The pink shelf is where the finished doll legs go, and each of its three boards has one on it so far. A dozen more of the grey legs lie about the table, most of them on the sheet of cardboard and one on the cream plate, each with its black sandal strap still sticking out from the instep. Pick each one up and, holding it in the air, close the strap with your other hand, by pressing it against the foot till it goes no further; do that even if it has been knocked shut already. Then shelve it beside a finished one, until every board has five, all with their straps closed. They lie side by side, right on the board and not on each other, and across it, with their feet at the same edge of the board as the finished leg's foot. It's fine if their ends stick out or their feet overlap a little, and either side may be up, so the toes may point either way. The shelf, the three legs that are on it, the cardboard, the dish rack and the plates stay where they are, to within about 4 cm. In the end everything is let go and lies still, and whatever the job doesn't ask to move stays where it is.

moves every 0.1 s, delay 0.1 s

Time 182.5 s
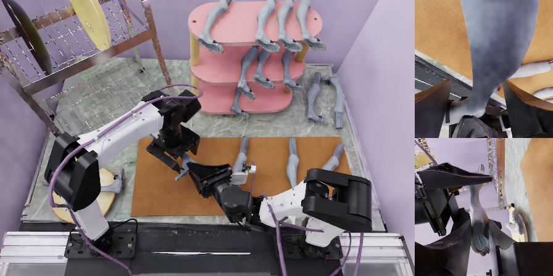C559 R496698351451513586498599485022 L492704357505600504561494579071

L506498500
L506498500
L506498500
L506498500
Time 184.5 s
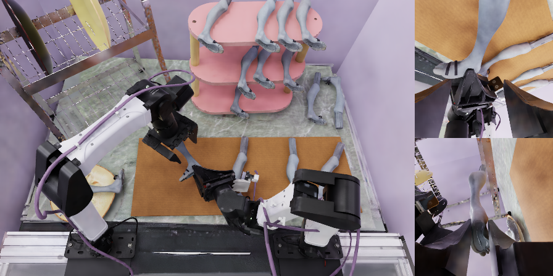C559 R501705353461517591492597478022 L491690358515598511559482578071

R519462526505521508490 L457514511518503509500
R513461522505517508490 L464514514516502509500
R517459522505517508490 L466514518518502509495
R520462521504517505490 L466513520520502508495
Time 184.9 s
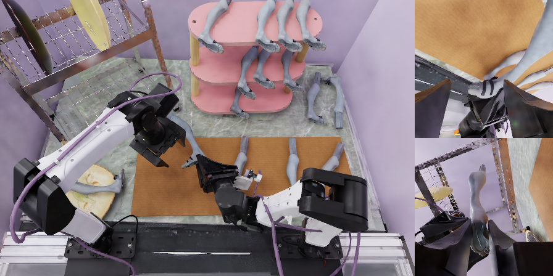C559 R503696358473511596481597483021 L483691357514597520561475575071

R523459523504519505490 L462516520522502509500
R519467518503516504490 L467511519519501508500
R523471519503517503490 L469506525524501508500
R527478520502519501490 L469505530528502507500
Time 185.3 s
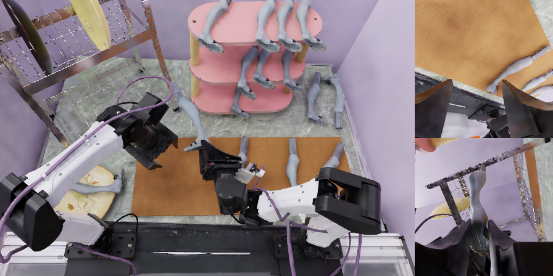C559 R506684363484506599472595490021 L478695358515593532563466570067

R530482529501522500490 L466505533532502508500
R531483535500523500490 L467500537535501507500
R528488541499521499490 L472496539535500507500
R524495544498519497490 L474496538533500507500
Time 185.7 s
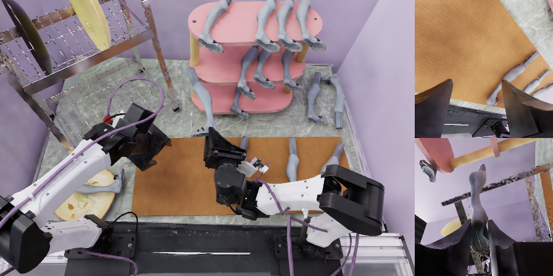C559 R512678371501504600468595497021 L473697362517584552564451559067

R519501542498516496490 L476495535530498508500
R510505543497512494490 L476494532528497508500
R505505544497509494490 L477493530527497507500
R501501546497507495490 L476493528526496507500
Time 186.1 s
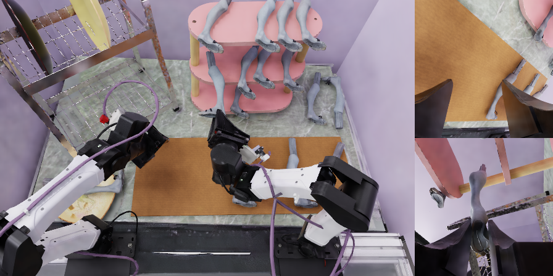C559 R517676384517504599469595501021 L472697368520571568566439544067

R498501535497504495490 L476493525522495507500
R493500534497502494490 L477492523521495507500
R488500535497501493490 L477492522521495507500
R485498540498501493490 L475494521522494507500
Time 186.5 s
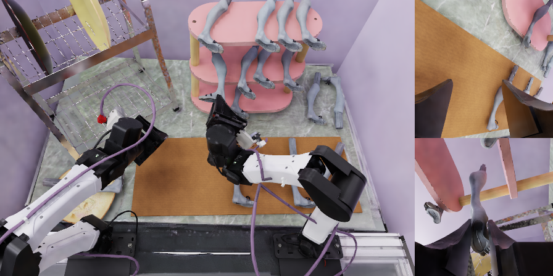C559 R517674396522505597469595502021 L471696371521560577566433534067

R489500534498500494490 L476494519519494507500
R491502529498500494490 L477492518518494507500
R492501525498499494490 L477491517517493506500
R491500525498500495490 L477493515516493506500
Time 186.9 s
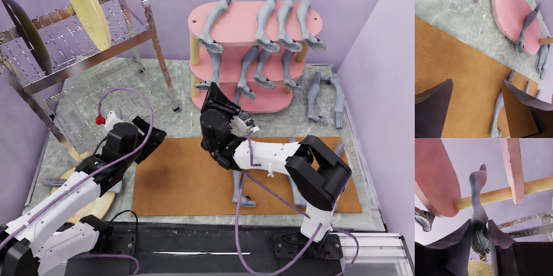C559 R513673406523504597472596502021 L470696374522550583566429525067

R493501522498500495490 L477495513515493506500
R495502518498500495490 L477494513513492506500
R497503515498500495490 L477495512512492506500
R498503514498500496490 L478495512511492506500
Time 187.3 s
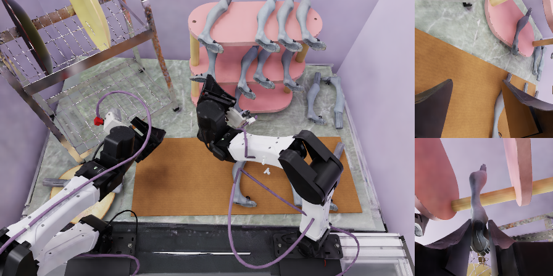C559 R510671412522504597473596502021 L469695375523544587566427519067

R498503513498500496490 L477497511510492506500
R498503513498501496490 L477498510510492507500
R498503513498501496490 L477498510510492507500
R499503511498501497490 L478498509509492506500
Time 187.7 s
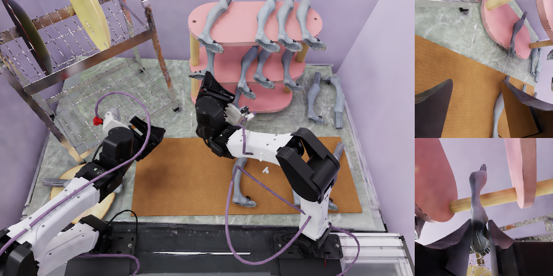C559 R509671415522504597474597502021 L469694376523540589566426516067

R501504508498501497490 L478498509508492506500
R502504506498501497490 L478499508507492506500
R502504505499501497490 L478500508507492506500
R502503505 L481500507505492505500
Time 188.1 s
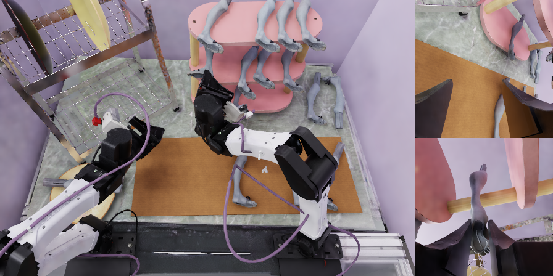C559 R508671416522504598475597502021 L467694376522538590566427515067

R502503505 L487498505504494504500
R502502504 L493497504503497502500
R501500503 L497498502
hold
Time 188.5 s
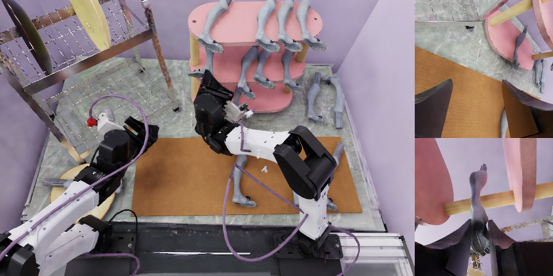C559 R509672417522504597477597501021 L463694378515534593568429515067

L501502499
L501502499
L502502498
L502502499
L501502499
L501502499
L501502499
L501502499
L501501499
hold
R501506502503498503490
R502511504507497505490
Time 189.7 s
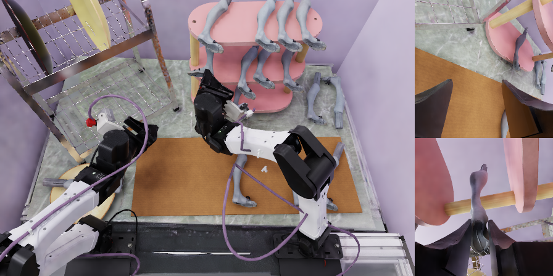C559 R509672417523504597477597501021 L463694378515534593569429515067

R503519506506497504490
R504525504504498502490
R504524501
R503515499501499501490
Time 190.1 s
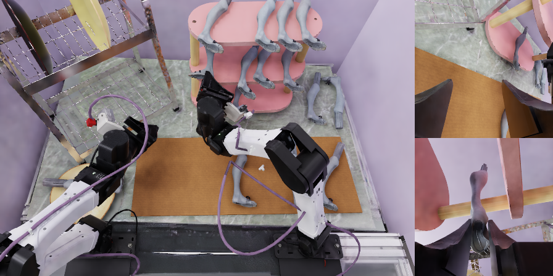C559 R509677420521501598475597504021 L463694378515534593569429515067

R503512498
R504512498
R504514499
R505517499500500499490
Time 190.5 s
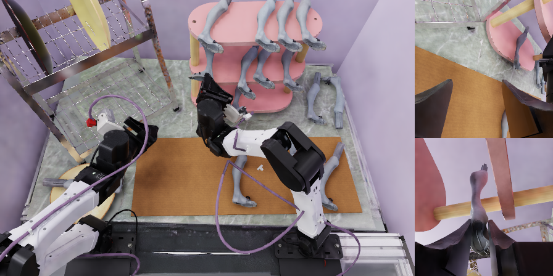C559 R509679420521501598474597505021 L463694378515534593569429515067

R505517499
R505516498499500499490
R505514498
R504511497
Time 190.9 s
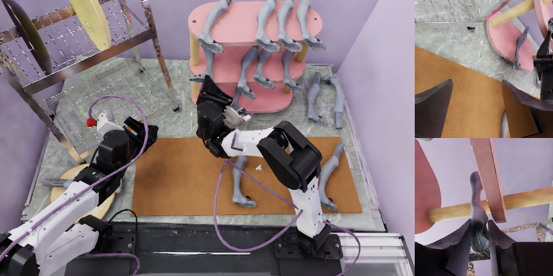C559 R509682421521501598475597504021 L463694378515534593569429515067

R505510497
R504510497
R504509497
R504509497
R504508497
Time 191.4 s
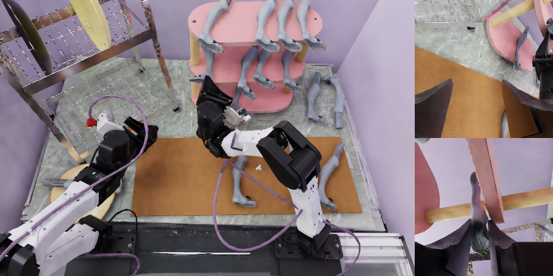C559 R509683421521501598475597504021 L463694378515534593569429515067

R504507497
R503505498
R503505499
R502504500
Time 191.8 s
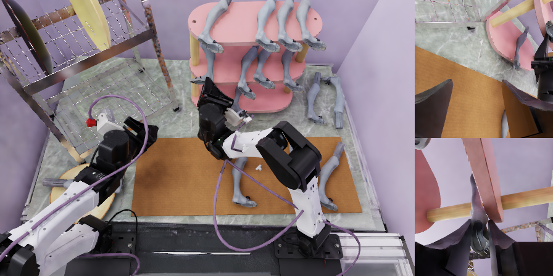C559 R510684420521500598474596505021 L463694378515534593569429515067

R502504500
R502504500
R501504500
R501504500
R501504500
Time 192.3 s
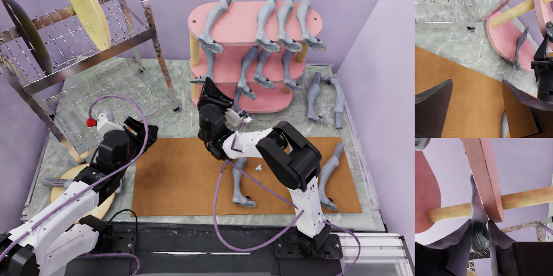C559 R510684420520500598474596505021 L463694378515534593569429515067

R501504500
R500504500
R500504500
R500504500
R500504500
R500504500
R500504500
R501504500
R500503500
R500503500
R501502500499500498540
R501502500499500499540
R500502494500501499540 L503499502
R497490488504501504510 L505498503
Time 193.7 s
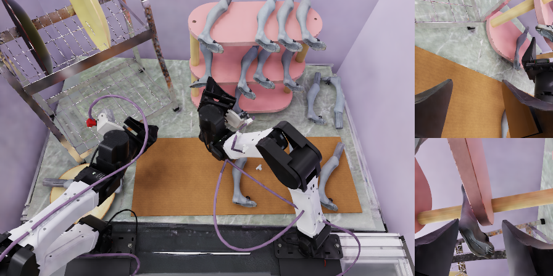C559 R511688420521504598479598500059 L463694378515534593569429515067

R493486477505501505506 L511497505502500500500
R491487468505500505500 L515496508503500501500
R488490459502496501500 L524494512506500501500
R487492455500493498500 L530489516508499500500
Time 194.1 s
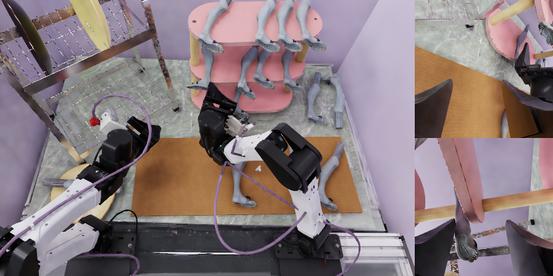C559 R511693415521507597482598497067 L466695379516535592569430515067

R491488463500493499500 L526486516509498499500
R496486475500493499500 L520484514509497499500
R499484484499493499500 L514483513509496498500
R499484488499491498500 L514485512508496499500
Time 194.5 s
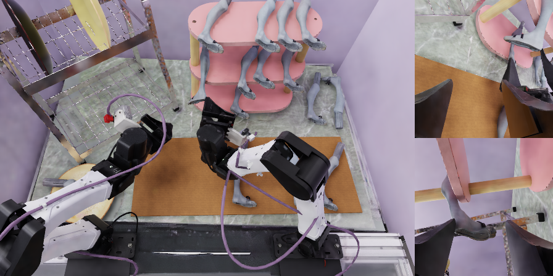C559 R510697404515512598491599490067 L474694382517531593571430511067

R498484489498490498500 L516488511507497499500
R504486490496489496500 L521490511507498499500
R509488490494487494500 L524489512508498499500
R514489490492486493500 L528489512509498500500
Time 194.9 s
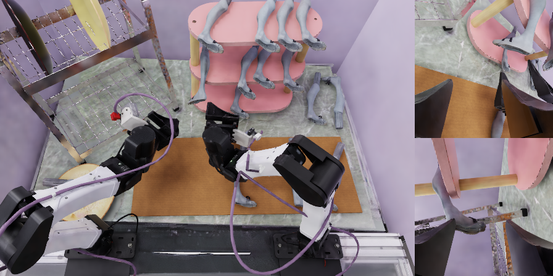C559 R513698400509519598501598481067 L479692384516527595570429508067

R514489490492485493500 L528488512509497500500
R512492489491484491500 L528487511510497500500
R510498488489482489500 L527487511510496500500
R510501487488481488495 L527488511510496501500
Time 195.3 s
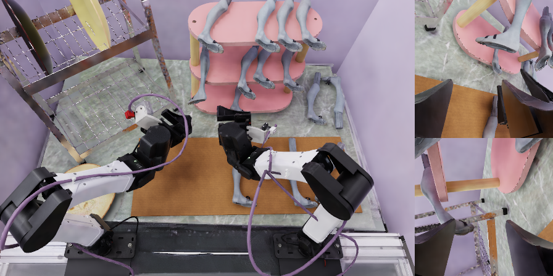C559 R522700397501532595514594469067 L489691387517521596570429504067

R511502486487480487495 L527488510510496501500
R512503484487480487494 L526489509510497501500
R513505483487479487500 L526490509509497501500
R514505482487479487495 L526491508509497501500
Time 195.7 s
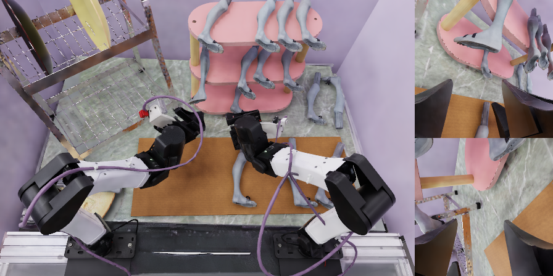C559 R530704393494549587533583456061 L498689390515514598570428499067

R515505481487478487500 L527491507509496501500
R516503481487478487500 L527492505509496501500
R516500481488478488500 L527494505508496502500
R516497483489478489500 L526494505508497502500
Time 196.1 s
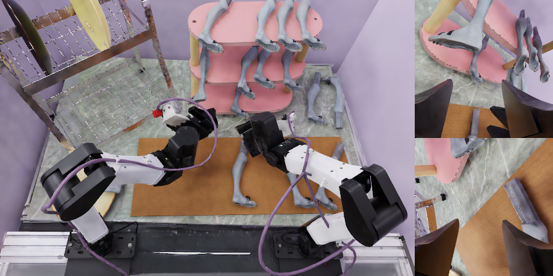C559 R540711385490567573553566446058 L507688393514507599570428495067

R515492486490477490500 L526495505508497502500
R516487488491477491500 L526496504508497502500
R517485490492477491500 L527497503507497502500
R519486489492477491500 L527497503507497502500
